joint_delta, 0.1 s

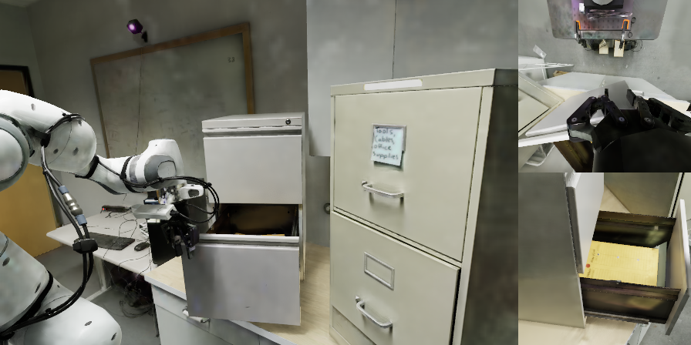R joints 3 -28 13 -145 -1 116 14, 374 92 306, 0 -12 -99, -3 99 -12, 45. Camera -171 -562 739, 81 55 -23, 55 -83 -5

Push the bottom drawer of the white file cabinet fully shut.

R508393409366508654349459
